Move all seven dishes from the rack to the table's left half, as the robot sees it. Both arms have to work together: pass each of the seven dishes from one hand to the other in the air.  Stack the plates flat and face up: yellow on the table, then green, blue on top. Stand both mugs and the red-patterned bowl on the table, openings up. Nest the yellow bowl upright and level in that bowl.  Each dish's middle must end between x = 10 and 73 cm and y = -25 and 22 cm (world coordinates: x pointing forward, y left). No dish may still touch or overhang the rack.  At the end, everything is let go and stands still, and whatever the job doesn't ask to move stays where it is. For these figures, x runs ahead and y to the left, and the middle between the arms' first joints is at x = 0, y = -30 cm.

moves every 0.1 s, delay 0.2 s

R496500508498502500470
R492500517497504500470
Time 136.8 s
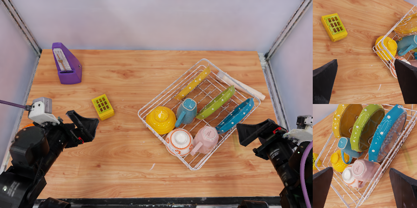C562 R574655308494537593586550486092 L449658314524536590588452496090

R487499529495507499479
R486494537495511499500
R489484543498515499500
R492477545502518500500
R493475545503519501500
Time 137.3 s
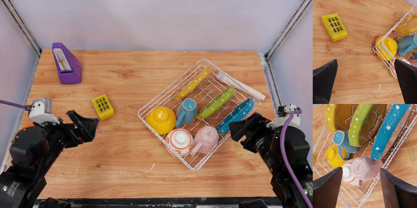C562 R566661316496551586587544478062 L449658314524536590588452496090

R491475543503518501500
R489476543502517501500
R488477542502516501500
R488480540500516501500
R488482537499515500500
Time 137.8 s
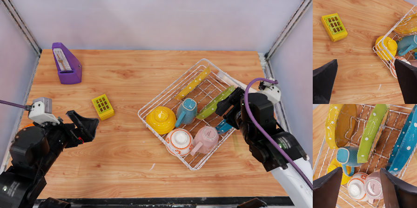C562 R560660333511556582584539462062 L449658314524536590588452496090

R487485536497515500500
R487489534496514499500
R487493533495514499500
R488495531495514498500
R489500530495514498500
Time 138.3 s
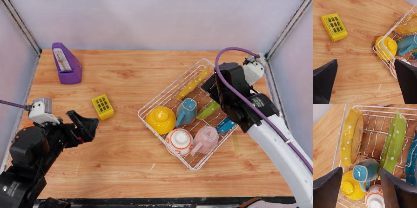C562 R552657349521561577578537449062 L449658314524536590588452496090

R490503527495513498500
R495502516496510498500
R498506510497509498500
R501506505498507498500
R500506507499506498500
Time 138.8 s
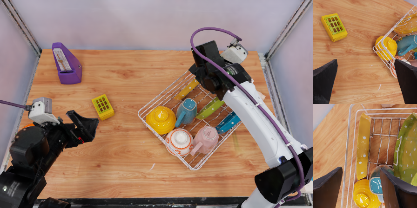C562 R546661361529566569572532438062 L449658314524536590588452496090

R499505507500505498500
R500504505501505497500
R502501503502504498500
R502499502503504498500
R502501502503503498500
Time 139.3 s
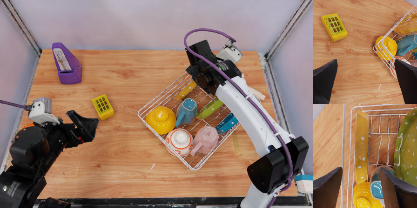C562 R546666363532568566570530435062 L449658314524536590588452496090

R502504502502503498500
R502507502502503498500
R502504502502503498500
R502502502502502498500
R502499501502502498500
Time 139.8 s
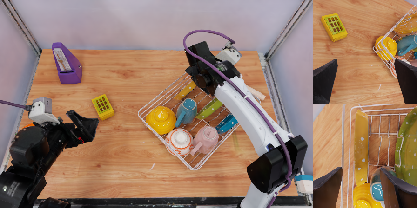C562 R545668364532568566569530435062 L449658314524536590588452496090

R502499501502502497500
R503500500501502497500
R503500500501502497500
R502500499501502498500
hold
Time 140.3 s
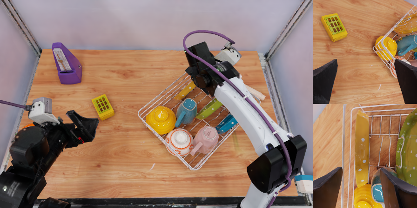C562 R546668364533567566569530435062 L449658314524536590588452496090

hold
hold
hold
hold
hold
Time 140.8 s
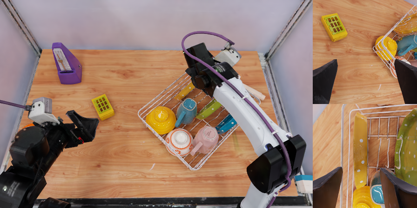C562 R546668364535566566569530434062 L449658314524536590588452496090

R500506504 L502500502497501495460
R501512507 L503500503495503490460
R501521512 L505500505492505484460
R502528516 L508498506490506479482
R503530519 L513495505490509475487
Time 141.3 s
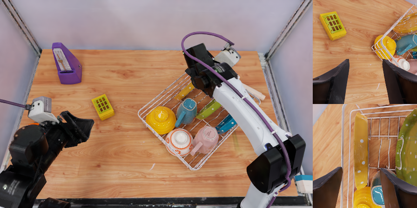C562 R546670365535566566569530434062 L448659315526538589585448498048

R503530521500499500500 L517490505490510473500
R503525520 L516486503494510476500
R504521519 L515482503497509481500
R504512514 L513478503500507484500
R503506509 L511476504502506486500
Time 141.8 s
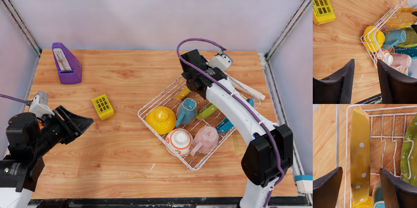C562 R545682370536566566569529433062 L450664317541545579569427506036

R504501506500498501460 L508477506503505487500
R504500504499498500460 L507478507503504488500
R505501502499498500460 L506479507502504489500
R503501503500499501475 L506480506502504489500
R502500504500499502476 L505481506501504489500
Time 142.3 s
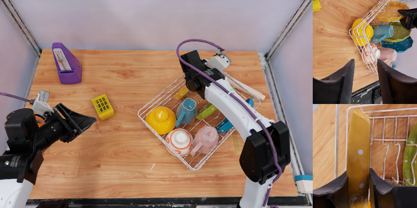C562 R545684371536566566570528434025 L452663318551542575558419507036

R502500504500499502476 L505480507502504489500
R502500504501499502476 L505480507502504489500
R501500504 L505481507502504489500
R502485505504500503490 L504481506502504489500
R503469506507501504490 L504482506502504489500
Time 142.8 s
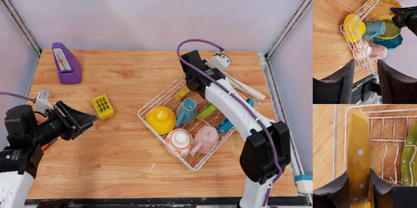C562 R546684371536566566570527434025 L454663319558540571548413510036

R503465506508501505490 L503483505502503491500
R504451506510501505490 L504485504502503492500
R505436505512502505490 L503486504502503492500
R505426504514502505490 L503487504502503492500
R505428504514502504490 L502489504502502494500
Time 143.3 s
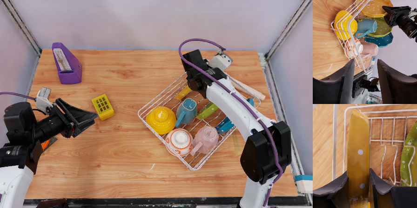C562 R546683371535567565570527434024 L455661320563536569540409511036

R506419503516502505490 L502490503501503494500
R504424503516502505490 L502491502501502495500
R502428503516502505490 L501492502501502496500
R503419501517502505490 L501492503501502495500
R502424502517502506490 L501492502502502496500
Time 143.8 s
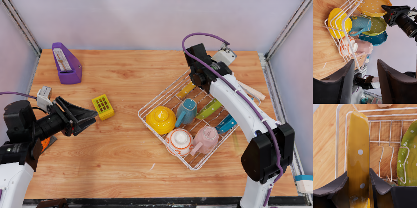C562 R548677371536568564570526434024 L455660321566534568534407513036

R501427503517502506490 L500493502502502496500
R501431504518502506490 L500493502502502497500
R500421503518500506490 L501493502501502495500
R500422503518500506490 L501494502501502495500
R499424503518500506490 L501494502501502496500
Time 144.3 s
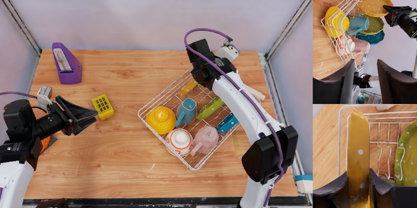C562 R549673370536568564570525434024 L455660321567532567532406513036

R498418503519500507490 L501495502500502494500
R497423503519500508490 L501495502501502495500
R497425504519500508490 L500495502501502496500
R495421504519499509490 L501495502501502495500
R493426505519499509490 L500495501501502496500
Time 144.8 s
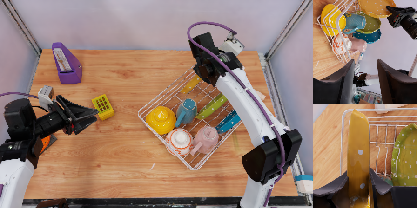C562 R550665369535568564572524435024 L456659322569530565527405515036

R493428506519500509490 L500495501501502497500
R494428504518499508490 L500495501500502495500
R488431495514495508490 L501495502500502494500
R481425489513490508490 L502495503499503493500
R471431483513486509490 L502496502498503492500
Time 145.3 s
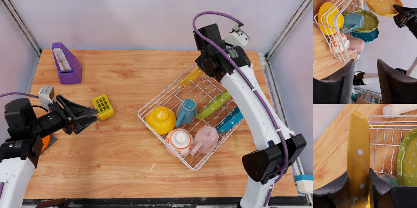C562 R548653370530565569572532438024 L456659322571528564524404515036

R465444477511483509490 L502496502498503492500
R456458471509479509490 L501496501499502494500
R450457465510477511490 L501496500500502496500
R462452472513482511490 L501496500
R463444476517483513490 L500497500
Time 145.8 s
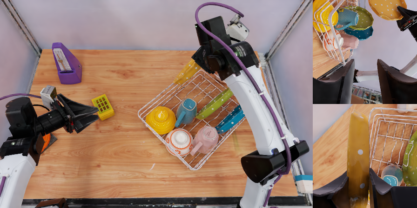C562 R539647363515568572580534451024 L456659323574525562517403518036

R461442479519484515490 L500498500
R468446485518487514490
R461448481517485515490
R457449479517483516490
R465450484517486515490
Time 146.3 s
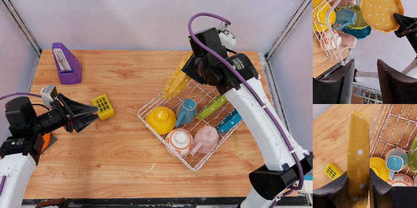C562 R529646355498569573585539465024 L456658323575523562516403517036

R461448479517484516490
R457445478518483517490
R464445483518486516490
R459444479517484518490
R457444478517483519490
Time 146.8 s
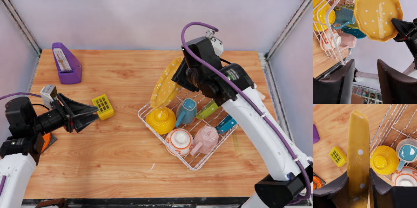C562 R518647347483568571587544479024 L456658323575523561516403517036

R464445482517486518490
R464444480516485518490
R465442482516486518490
R467442483516487518490
R469443484516488518490
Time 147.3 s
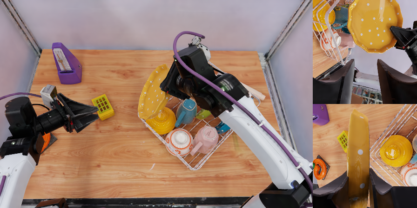C562 R509648341469566568587549492024 L456658323575523561516403517036

R472443484516489517490
R475443486516490517490
R477442488515491517490
R478441489515492517490
R479441489515492517490
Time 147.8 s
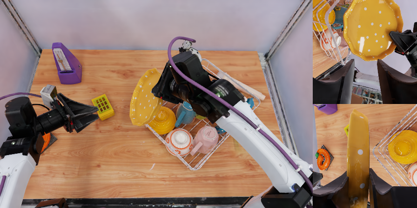C562 R503648337461565566586551500024 L456658323575523561516403517036

R478441488515492517490
R479442488515492517490
R482442490514493517490
R485442492514494517490
R487441493514496516490
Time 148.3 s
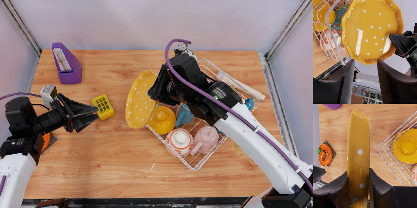C562 R500648335457564564585553504024 L456658323575523561516403517036

R487441494514496516490
R488441494514496516490
R489443495514497516490
R490450498512497514490
R491464502509499511490
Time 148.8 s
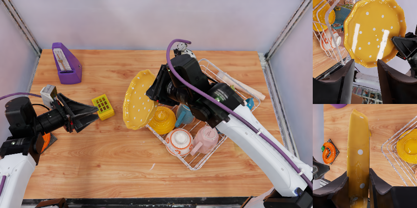C562 R499643333452559565582557509024 L456658323575523561516403517036

R492480506505500507490
R493493508502501503490
R496500506
R497504505
R497507505
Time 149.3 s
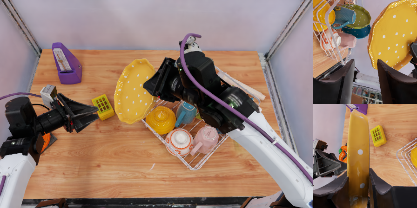C562 R498632332446548569575564516024 L456658323575523561516403517036

R498508504
R499507503
R500502501
R502499499
R502498499
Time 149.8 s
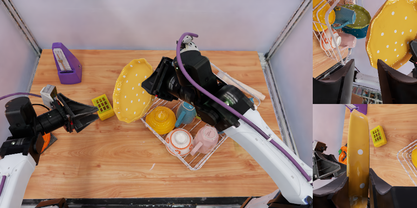C562 R496634334446549568576563514024 L456658323575523561516403517036

R502498499
R502498498
R502498498
R502499499
R502499498
R501499498
R501499498
R501499499 L507501502
R501499499 L515503504
R502499499 L525504507499500501500
R502499499 L532503509
R501499499 L533501513500499501500
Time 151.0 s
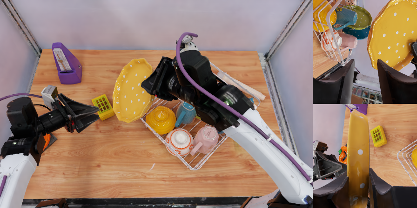C562 R496634334446549568576563515024 L459660323575525561517403519036

R501499499 L532500515
R501499499 L529499515501497500500
L526497515502497500500
R501499499 L516494513503497499500
R501498499 L509491510504497499500
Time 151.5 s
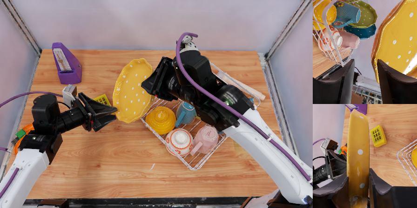C562 R496634334446549568576563514024 L472664326576530558519405523036

R500497499 L504488508505498498500
R499497499 L504487505505499498500
R499497499 L505487504505500498464
R499498500 L505488503504500498464
R499498500 L504491502503500499476
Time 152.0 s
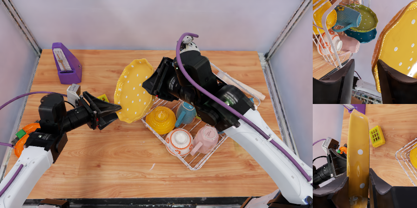C562 R497634334447550569577562514024 L473664328574529560519404523024

R497495502502499502490 L502496502501499500494
R497496502502499502490 L501496502501499500494
R497496501 L501496501501499500494
R497501501500499501540 L500488502504500499494
R498507500498499499540 L499479502507501497494
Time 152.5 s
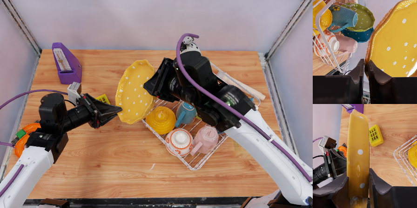C562 R498635333448551569578562513024 L474662328575527560518404520006

R499514499497499497540 L500472502510502496494
R505533496492499490513 L501465502513503495495
R513532492491500488509 L501463502514503496495
R521529488490500487505 L501461502515504495495
R533527485488502485489 L495471499515507500495
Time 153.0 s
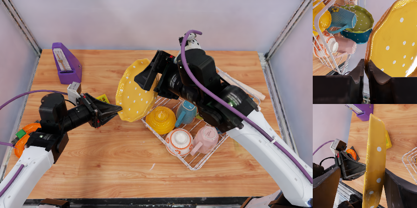C562 R496629334444544570573567517073 L474662329575527561517404521005

R545527483487504483488 L488483495513510505495
R553541487485508481491 L480498489512513510495
R557555492483511479500 L473513485509515515495
R546567496481510478500 L482509485507514511495
R532581498478507476500 L493495486508514505495
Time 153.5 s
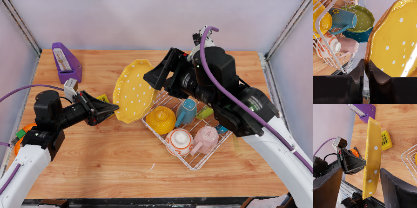C562 R505618330444538574570569518062 L469664328574531560526405516005

R521589501476505475500 L503480488510513499495
R517590501476505475500 L505471491512512495495
R517587501477505476500 L506467493511511494495
R517586502477505476500 L506467494511510493495
R516581500478504477500 L506469493510510493495
